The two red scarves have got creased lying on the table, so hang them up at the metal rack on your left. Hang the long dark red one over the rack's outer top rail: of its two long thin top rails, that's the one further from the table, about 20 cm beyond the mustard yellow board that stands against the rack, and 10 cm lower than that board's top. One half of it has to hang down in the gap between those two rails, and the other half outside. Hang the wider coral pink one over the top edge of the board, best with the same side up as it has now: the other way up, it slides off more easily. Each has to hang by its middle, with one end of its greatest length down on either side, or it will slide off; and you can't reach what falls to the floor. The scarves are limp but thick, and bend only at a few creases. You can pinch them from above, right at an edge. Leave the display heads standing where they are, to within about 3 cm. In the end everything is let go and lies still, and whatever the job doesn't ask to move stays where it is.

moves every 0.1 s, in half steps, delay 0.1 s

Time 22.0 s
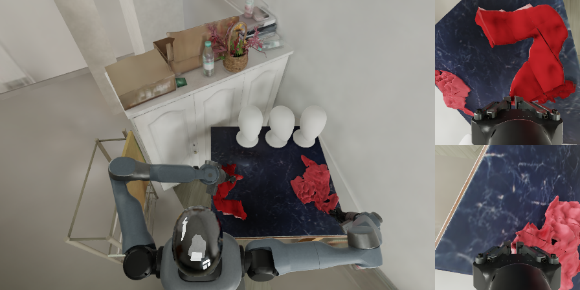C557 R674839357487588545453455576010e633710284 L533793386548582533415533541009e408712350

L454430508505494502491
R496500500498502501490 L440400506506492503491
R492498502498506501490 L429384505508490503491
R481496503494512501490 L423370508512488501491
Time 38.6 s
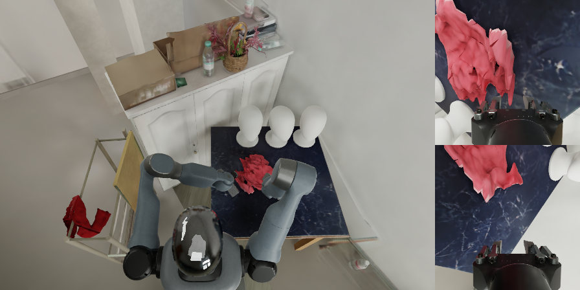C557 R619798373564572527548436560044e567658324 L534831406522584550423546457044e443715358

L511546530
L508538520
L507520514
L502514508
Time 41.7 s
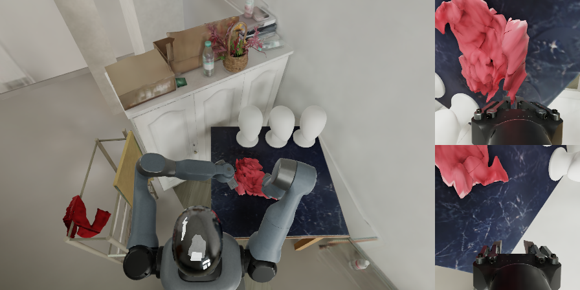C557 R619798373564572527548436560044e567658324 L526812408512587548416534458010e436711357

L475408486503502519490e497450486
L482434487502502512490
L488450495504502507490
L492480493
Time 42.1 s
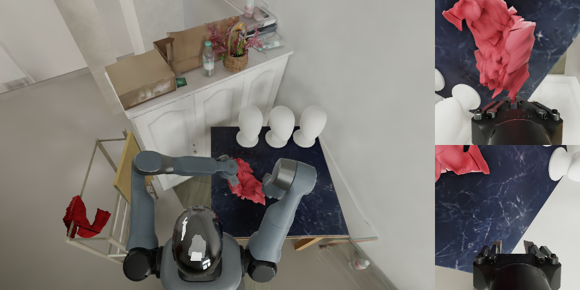C557 R619798373564572527548436560044e567658324 L522798406503587550412526460010e435702355

L498492496
hold
hold
hold
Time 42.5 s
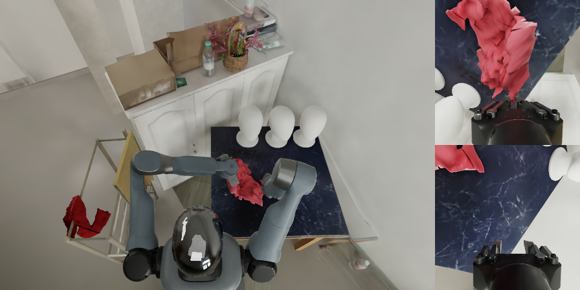C557 R619798373564572527548436560044e567658324 L521797406503586550412526460010e435700354

L493490499499500503490
L485482501498502505490
L468460503501502511490
L454444503500504513490
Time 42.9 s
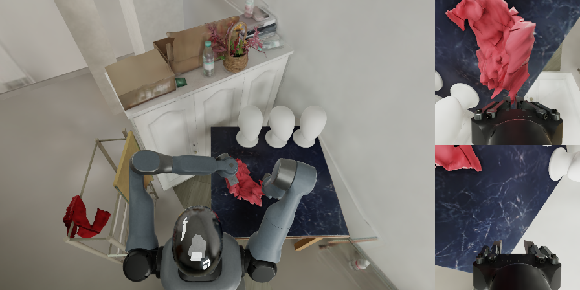C557 R619798373564572527548436560044e567658324 L518793406500587549411522461010e433696352

L437422503500506518490e471450474
L422408502502504521491e468438465
L419396499504502525491
L413394498503502528491
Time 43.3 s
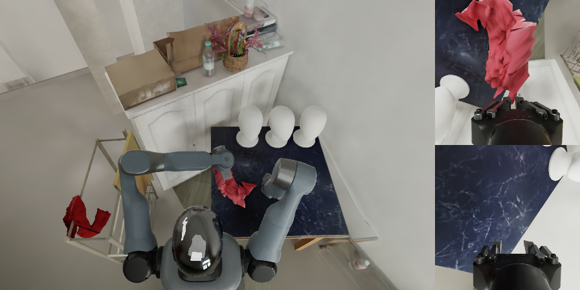C557 R619798373564572527548436560044e567658324 L502775406487586550407507464010e428685346

L407398498501502529491
L402402499500500527491e488414429
L401408495500498527491e494414422
L395406498501498529491
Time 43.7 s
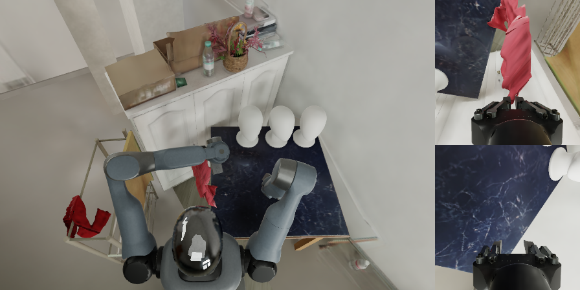C557 R619798373564572527548436560044e567658324 L483755405471582549407488465010e424671334

L393416492497500529491
L390420492496500527491e484446430
L392422491497498524491e496438414
L390418492498498526491
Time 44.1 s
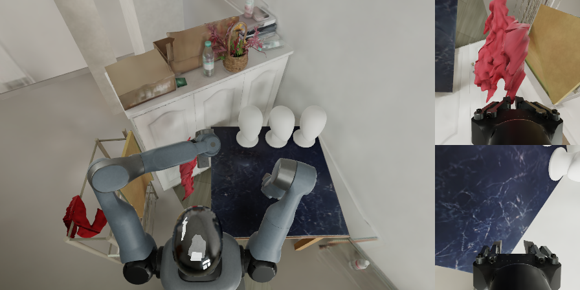C557 R619798373564572527548436560044e567658324 L457737402453575546412467466010e421659318

L390424492497498524491
L390430492498498521491e495462426
L392442491497496520491e493470434
L392452491498496519491
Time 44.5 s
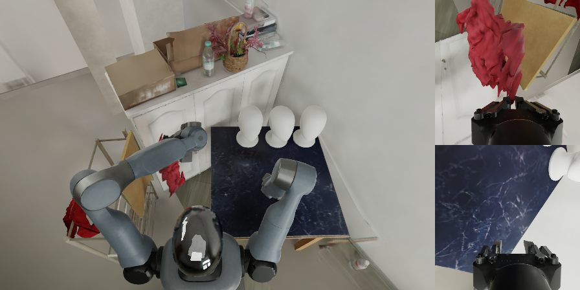C557 R619798373564572527548436560044e567658324 L438725401443569544418454466010e419653306

L391468493497496515491
L393478494497494511491e481492458
L396484495500496509491e485490454
L396480495503496510491
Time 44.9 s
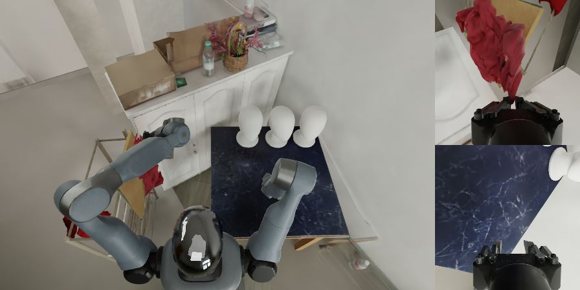C557 R619798373564572527548436560044e567658324 L414719400435564542424446464010e412652297

L398488494501498506491
L403492496e469502462
L409494493501498502491e481498458
L410490492
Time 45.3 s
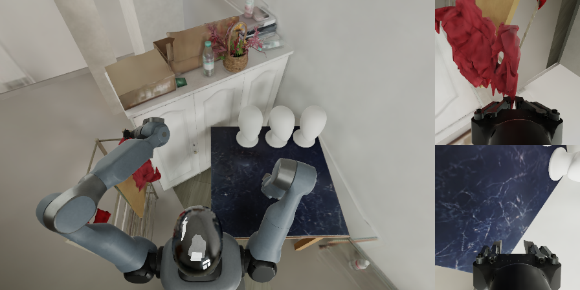C557 R619798373564572527548436560044e567658324 L396717399433562542425444463010e406653290

L416500494
L421504496501498497491e476506472
L427512495501498493491e484504470
L427510493500498491491
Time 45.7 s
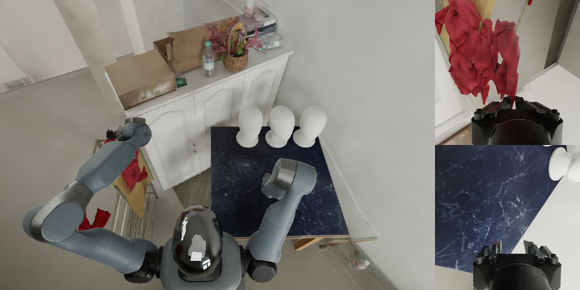C557 R619798373564572527548436560044e567658324 L381718398434563542424446463009e398656284

L427518495500498487491
L431524497501498484491
L436530497502498481491e479512477
L439534495501498479491e530476475
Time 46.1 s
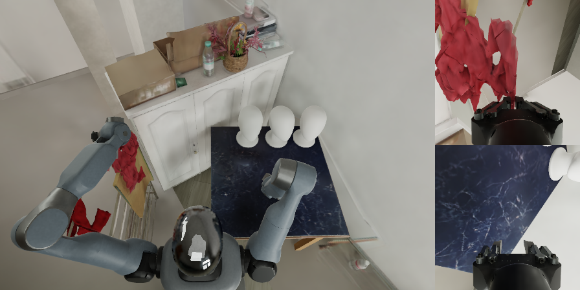C557 R619798373564572527548436560044e567658324 L367725398443571541418456463009e393659280

L440532493501496479491
L439534491500496478491
L445542494501496475491e539476507
L446540492501494477491
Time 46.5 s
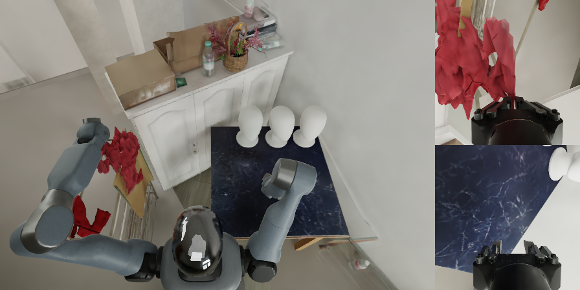C557 R619798373564572527548436560044e567658324 L357734397458581541411473462009e398655279

L452548493501494475491
L457552495500496473491e521492536
L460552496500496473491e520494544
L459554494501494475491
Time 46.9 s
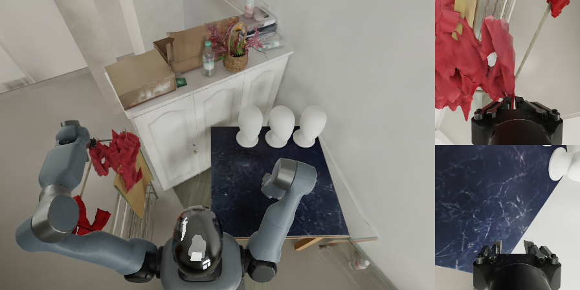C557 R619798373564572527548436560044e567658324 L351744397473587541408490461009e400654284

L466560495500494473491
L475566495501496470491e500514556
L477562494500496473491
L478558493500496473491
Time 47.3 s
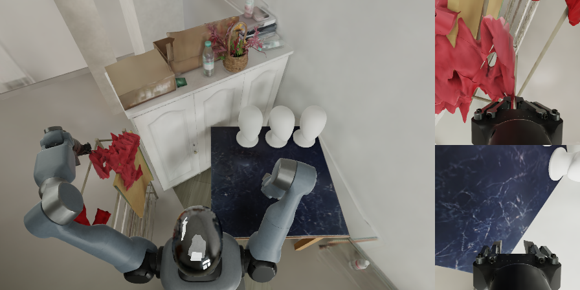C557 R619798373564572527548436560044e567658324 L347757396492591541410510459009e399657293

L487548496501496477491e494520550
L488540495500498482491
L492526497501498488491
L491518496499498494491
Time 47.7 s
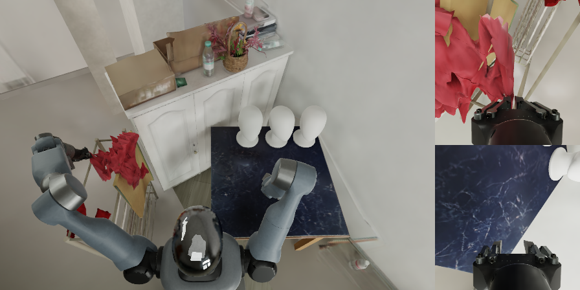C557 R619798373564572527548436560044e567658324 L346765395505591542413524457009e398661301

L495506498e510502520
L495502498e512498514
L496500500
L497500499
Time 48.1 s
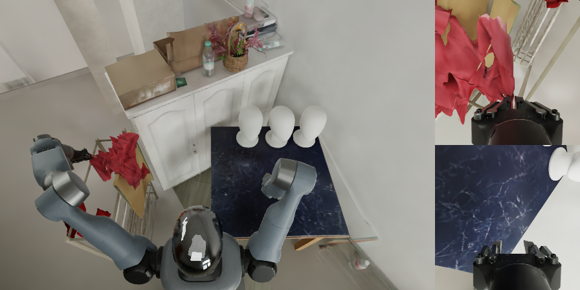C557 R619798373564572527548436560044e567658324 L346766395506591542413525457009e398661303

hold
hold
hold
hold
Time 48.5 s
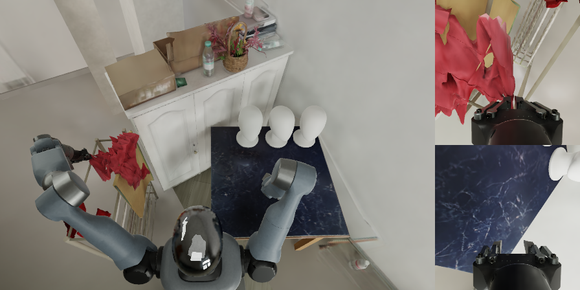C557 R619798373564572527548436560044e567658324 L346766395505591542413525457009e398661303

hold
hold
L500500500500500500536
L500500500500500500536
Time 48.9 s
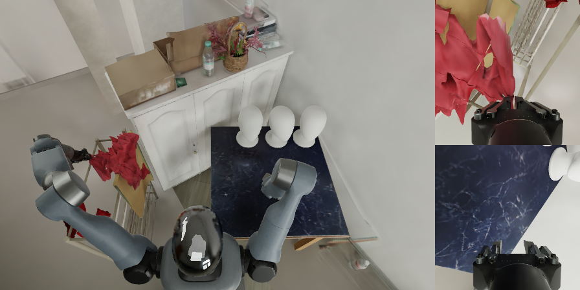C557 R619798373564572527548436560044e567658324 L346766395505591542413525457015e398661303

L500500500500500500530
L500500500500500500511
hold
hold
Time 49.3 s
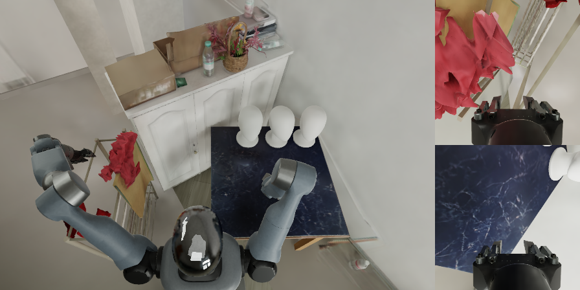C557 R619798373564572527548436560044e567658324 L345766395505591542413525457044e398661303

hold
hold
hold
hold
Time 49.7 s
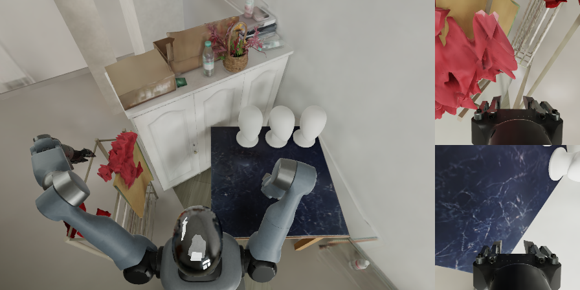C557 R619798373564572527548436560044e567658324 L345766395505591542413524457044e399660302

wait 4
L499492498502500504500
L500482496502502508500
L502462490501502515500
L500448487502504521500e571460497
L499428480505504527500e588452488
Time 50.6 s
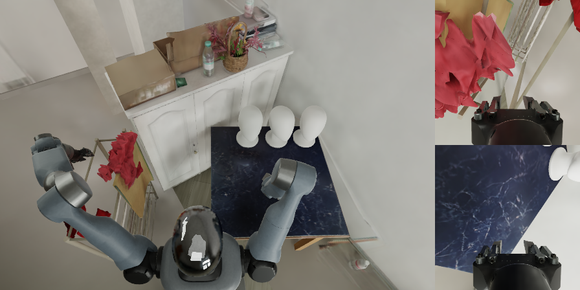C557 R619798373564572527548436560044e567658324 L345759394496590543410516459044e406656300

L494422467503502532500
L497428468503500528500
L501440470502498521500
L500460478501498515500
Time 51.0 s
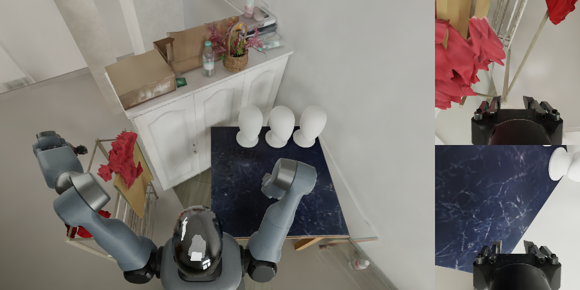C557 R619798373564572527548436560044e567658324 L343744388478586545409498460044e420649296

L501472488500500509500e514488470
L501490493e496496479
L504496500
L504502500
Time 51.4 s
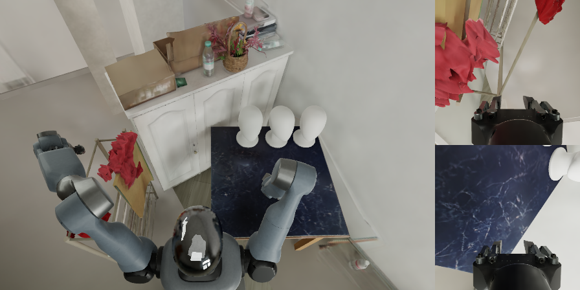C557 R619798373564572527548436560044e567658324 L343740387474585545409494460044e424647292

hold
hold
hold
hold
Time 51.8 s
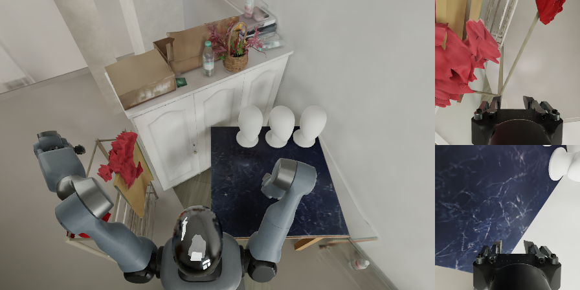C557 R619798373564572527548436560044e567658324 L344740387474585545409494460044e423647292

hold
hold
hold
hold
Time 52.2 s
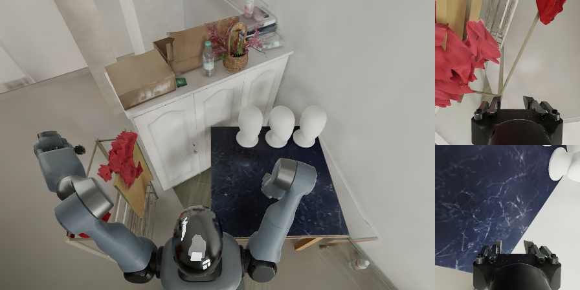C557 R619798373564572527548436560044e567658324 L344740387474585545409494460044e423647292

hold
hold
hold
hold
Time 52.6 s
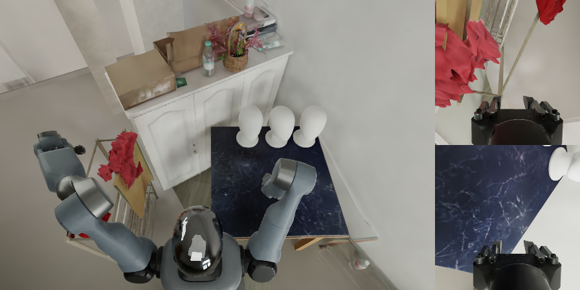C557 R619798373564572527548436560044e567658324 L344740387474585545409494460044e423647292

done
